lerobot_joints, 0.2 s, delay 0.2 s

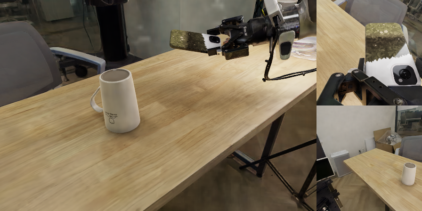R joints -53 58 4 -96 86 109 5, 577 -323 123, 80 54 -26, 60 -72 36, 76. Camera 209 195 332, 63 -54 -56, -68 -74 -5
{"j1.pos": -53.5, "j2.pos": 57.7, "j3.pos": 4.3, "j4.pos": -96.4, "j5.pos": 86.2, "j6.pos": 109.3, "j7.pos": 5.1, "grip.pos": 90}

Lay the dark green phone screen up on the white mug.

{"j1.pos": -55.4, "j2.pos": 56.9, "j3.pos": 5.9, "j4.pos": -96.8, "j5.pos": 84.2, "j6.pos": 106.3, "j7.pos": -40.3, "grip.pos": 42}
